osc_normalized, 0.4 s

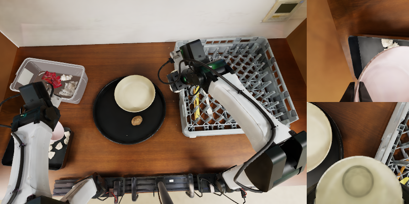R 401 -86 206, 44 20 -87, 42 -91 0, 75. L 250 458 198, 14 69 -71, -22 -68 -70, 6. Camera 69 27 794, 37 -1 -93, -4 -100 0

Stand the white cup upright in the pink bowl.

[-0.003, 0.006, -0.008, 0.004, 0.000, 0.008, -0.34, 0.146, -0.258, 0.000, -0.256, -0.128, -0.026, 1.00]
